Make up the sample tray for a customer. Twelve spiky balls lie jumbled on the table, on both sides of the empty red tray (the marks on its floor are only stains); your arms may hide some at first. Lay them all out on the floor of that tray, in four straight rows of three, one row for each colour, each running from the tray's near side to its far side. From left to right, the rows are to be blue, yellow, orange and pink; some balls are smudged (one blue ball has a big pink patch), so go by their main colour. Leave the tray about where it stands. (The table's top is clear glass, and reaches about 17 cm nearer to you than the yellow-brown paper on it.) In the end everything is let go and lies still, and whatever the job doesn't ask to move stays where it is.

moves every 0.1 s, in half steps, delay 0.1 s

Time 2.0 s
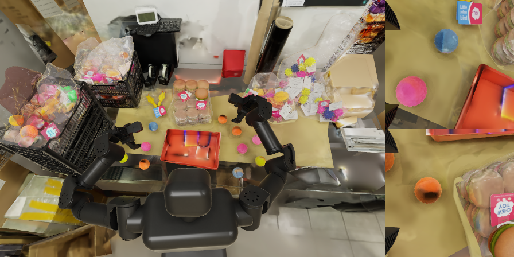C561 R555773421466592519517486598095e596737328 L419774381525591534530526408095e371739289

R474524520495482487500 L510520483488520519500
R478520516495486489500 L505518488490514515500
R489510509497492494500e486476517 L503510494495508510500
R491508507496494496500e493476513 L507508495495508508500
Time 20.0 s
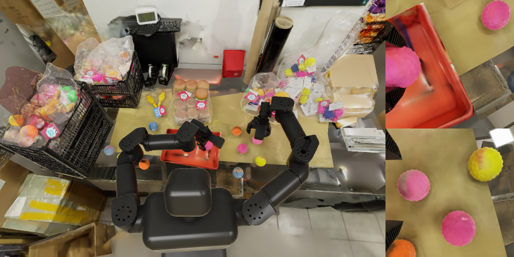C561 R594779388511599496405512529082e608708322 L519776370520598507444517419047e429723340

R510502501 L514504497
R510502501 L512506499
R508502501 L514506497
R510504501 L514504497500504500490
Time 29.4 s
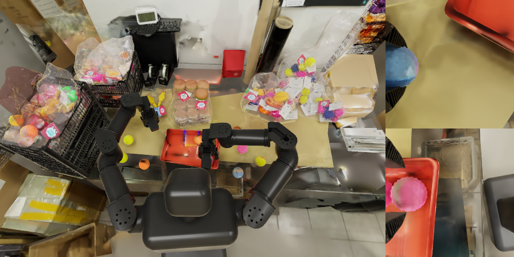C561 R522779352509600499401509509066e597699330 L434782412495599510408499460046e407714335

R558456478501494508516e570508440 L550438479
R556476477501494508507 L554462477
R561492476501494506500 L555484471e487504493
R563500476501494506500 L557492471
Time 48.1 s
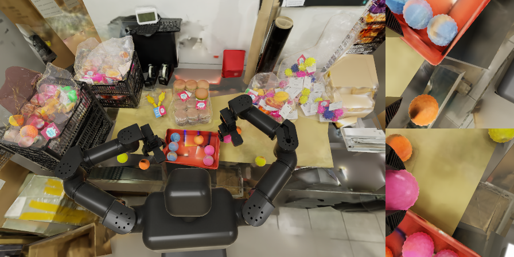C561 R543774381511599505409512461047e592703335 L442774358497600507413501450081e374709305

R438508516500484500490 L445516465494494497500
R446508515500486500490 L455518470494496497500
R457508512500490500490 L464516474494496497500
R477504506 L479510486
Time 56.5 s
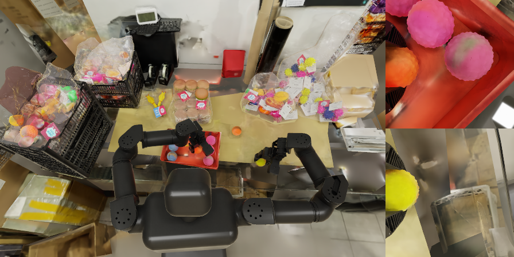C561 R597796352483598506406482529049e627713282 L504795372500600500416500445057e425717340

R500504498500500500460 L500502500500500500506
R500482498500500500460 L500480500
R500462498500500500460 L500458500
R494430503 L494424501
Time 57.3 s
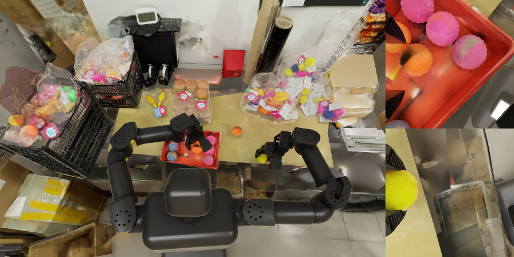C561 R591777352483599504406483528047e627712281 L497777371500600499416500445076e417709338

R431472507502494500490 L436472494502500500506
R429484503 L433486491
R427490505502496500490 L431490491
R427494505 L428494493
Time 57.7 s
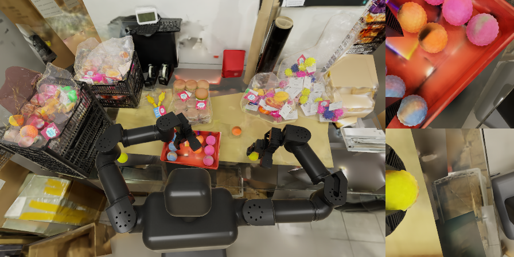C561 R577774353484599504405483526047e626711285 L484773370500600500416500445082e405707333

R427496505500494500490 L430496493
R427498503500494502490 L431498491
R427498503 L431498491e447486463
R428500501500496500490 L429498491e448486461
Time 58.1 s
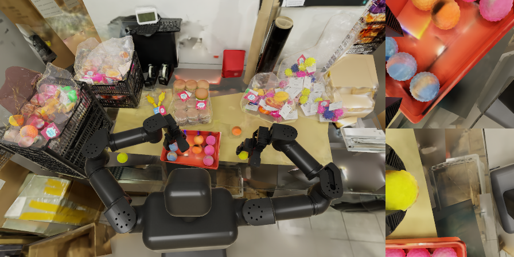C561 R561773354483598504404483524047e624710292 L468773368500600500416500445082e392707325

R426500501 L428496493
R428500501500496500490 L430498493
R428500499500494500490e484514545 L430498493
R428502499e481518548 L429498491
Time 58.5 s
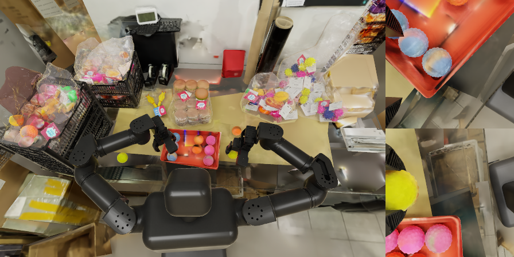C561 R549773355484599504404483521047e621710300 L455773366500600500416500446082e384706318

R426502501 L429498491
R429500503500496502490 L430498493
R429498503 L430498493
R427498503500496500490 L428496493
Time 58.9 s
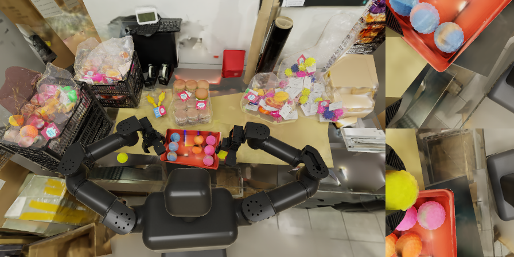C561 R532773356483598503404483520047e615712312 L440773364500600500416500446082e375708308

R428498501 L428496495
R428498501500494500490 L428498495
R430498501 L428498493
R429498503e455516550 L428498493
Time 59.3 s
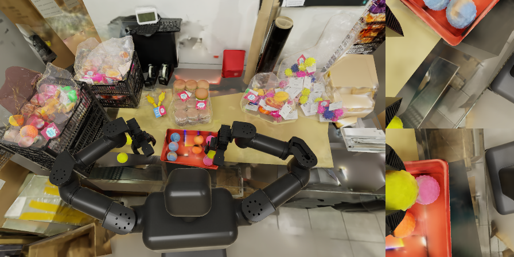C561 R520773356483599503403483517047e608713321 L427773363500600500416500446082e371709300

R429498505502498500490e453518548 L428498495
R427502505500496502490 L428502495
R429502505 L428504495
R431504505500498500490 L428508493
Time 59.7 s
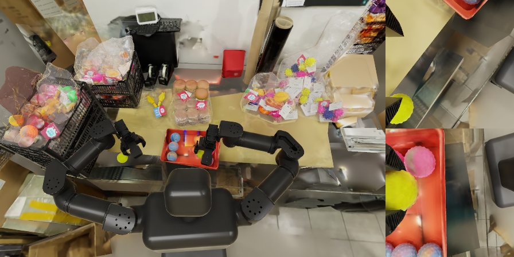C561 R505774357483598503403482516047e598715331 L414774361500600500416500446082e367710293

R431506503502496500490 L428512493
R437510504 L436516494
R447510503 L446516495
R457508504500498500490 L456514494
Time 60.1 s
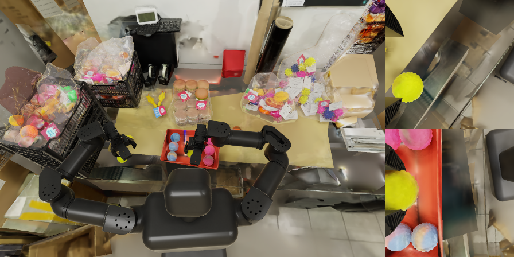C561 R493775357483598503403482514047e589716337 L401777360500600500416500446082e365711288

R476504504 L474508498
R480504502 L480506498
R478506502 L480508498
R476506502 L478508496
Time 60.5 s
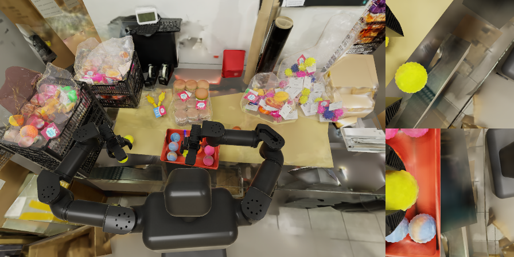C561 R488776357483598503402483513047e584716340 L396778360500600500416500446082e365712286

R482504502 L482508496
R486502503 L484506498
R488504503500498500490 L486506499
R488504503 L488504499
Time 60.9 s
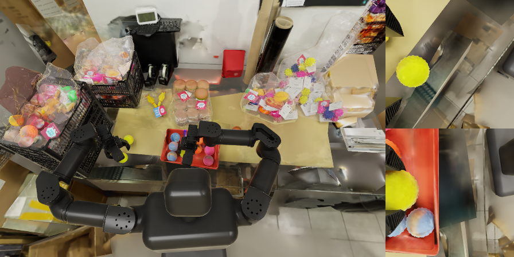C561 R485776358483598503402483512047e581717341 L393779359500600500416500446082e365712285

R486504501 L488504497
R486502501 L486504497
R492502501 L490504499
R496502502 L496502500
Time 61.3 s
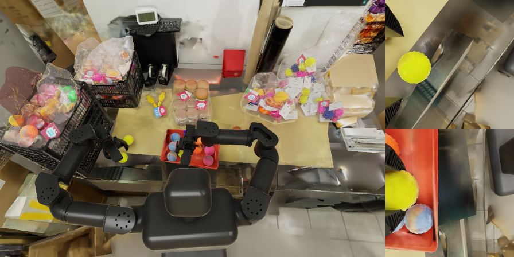C561 R483777358483598502402483512047e579717342 L391780359500600500416500445082e364712285

hold
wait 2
R500522502 L498520500
R500546500 L498540500
R502564496 L500556496
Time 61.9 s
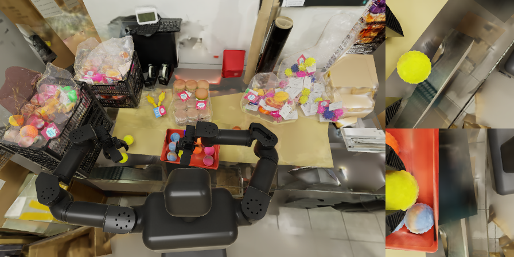C561 R483781358482598503402482512047e579719342 L391784359500600501416501446082e365713285

R502568496 L502562498
R502560498 L500554498
R502550498 L498544498
R500532498 L500528500498500500460
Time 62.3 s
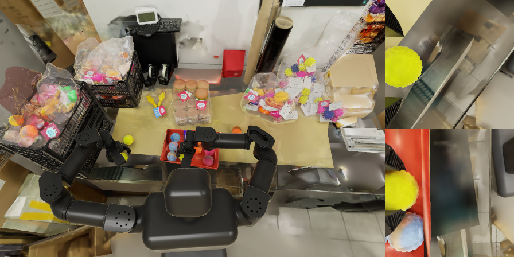C561 R483793358483598503402482512047e578724341 L391794359500600501416500446082e365714286

R500520498e498520496 L500518500498500500460
R500508500500500500517e500514498 L500506502500500500460
R498504500498500500517 L500502500500500500460
R500502500500500500515 L500502500500500500460
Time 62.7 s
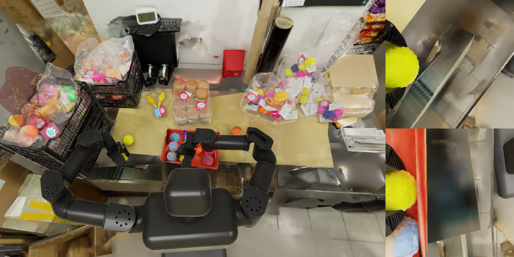C561 R483795358483599503402483512057e578726341 L391796359500600500416500446047e365715287

R500502498500500500507 L500502498500500500460
R502480498 L500480498500500500460
R504456498 L500458500500500500460
R512422505500504500500 L508424505
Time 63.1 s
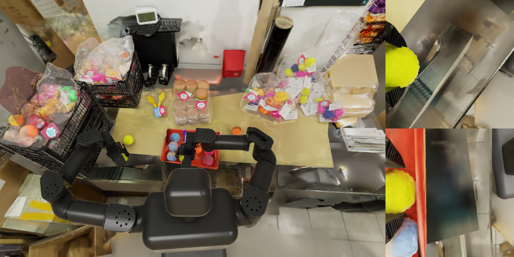C561 R484792358483599502402483512063e579724341 L391793358500600499416499445046e365714286

R519406510498508500500 L513404507
R534416523498512498519 L537412514
R545438529496514496519 L555430517
R555460533496516496516 L569454515
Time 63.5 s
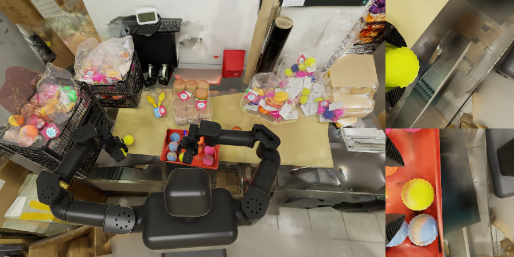C561 R490777360486599500403486520075e583718340 L398777359500600499417500445046e365712287

R559472538496514498507 L571470515
R561484538496514498500 L573484513
R563490538496514496500 L573490513
R563494536496514496500 L573494511
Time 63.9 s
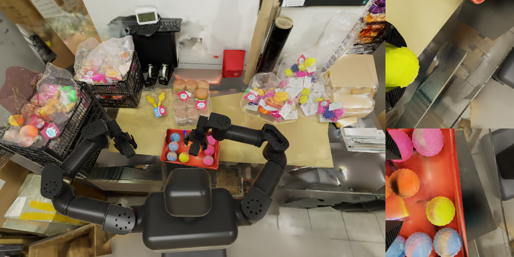C561 R504774368489599498405490531082e590716336 L413774362500600500416500445046e368710294

R563496538496514496500 L573494511
R563496538494514495500 L575496511e518504542
R563496538494516495500e521482486 L575498511e522504544
R565496538496516498500e521480486 L573500509
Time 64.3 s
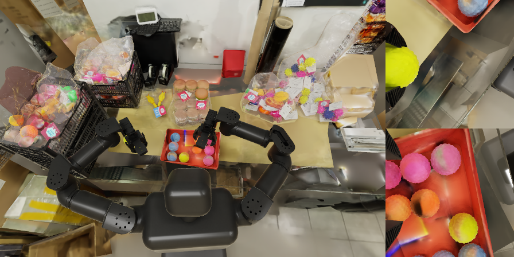C561 R517774376491600495409494541082e595714334 L428773365500600500416500445046e372709302

R565496538496514496500 L573498511
R565498538494514495500 L573498511
R563498538494514495500 L573498509
R565498538496516496500 L573498509
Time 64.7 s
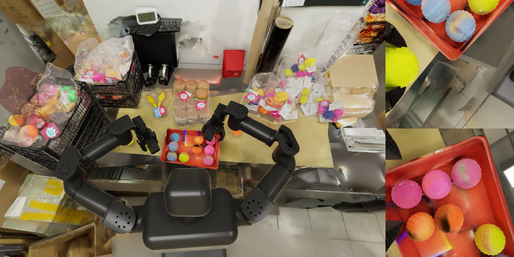C561 R528773382494600493412498548082e597713332 L441773367500600500416500445046e377709310

R563498536496514496500 L575498511
R565498536494514495500e504482496 L575498511
R565498536494514495500e500480500 L573498511
R566500541496516496500 L571500511
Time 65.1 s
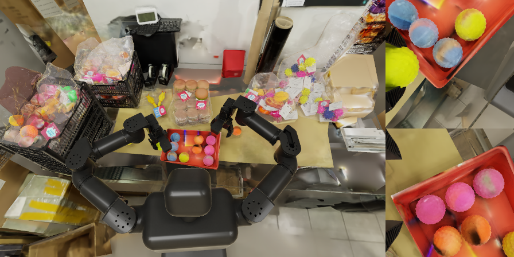C561 R541773390496599490417502556082e598711331 L455773369500600500416500446046e385708319

R563504536496516496500 L571502511
R563508536494514495500 L571504511
R561512534494514497500 L573506513e556488540
R555516531494514497500 L567506513e553488535
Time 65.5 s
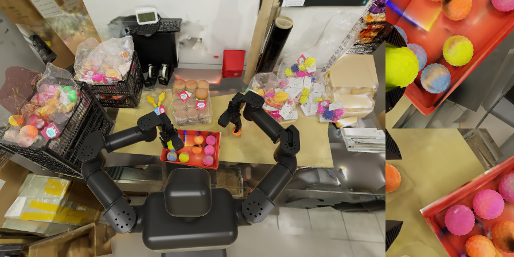C561 R554775397497599487424506564082e597711332 L470774371501600500416500446046e395707327

R546516527496512496500e483492512 L551504511
R536514522496508498500e483488512 L541504508
R525504512 L526502504
R519504512498504498500 L522504504
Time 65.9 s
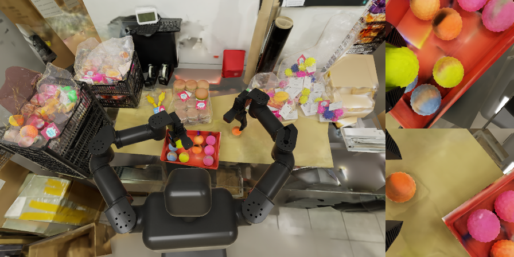C561 R562778401499599485428510569082e594710334 L479775373500600500416500446046e402707332

R515506511500504498500 L522504504
R517508510498506498500 L524504502
R515508508 L518502504
R512506505e489488507 L514502503
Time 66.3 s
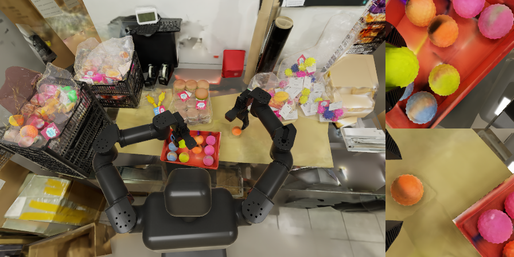C561 R565779403499599484430511571082e592710335 L482776373500600500416500446046e406707334

R510504505498502500500e491486505 L514502501e514488505
R513500507 L514500501e514486505
R509502507500504500500 L510498505
R508504505 L510498505
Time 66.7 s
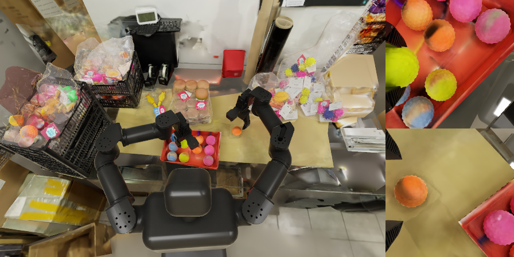C561 R567780404499599483431512572082e591709336 L485777374500600500416500446046e408706335

R504504502 L508500503
L506498503
Re496490504 L502498500
Re496490502
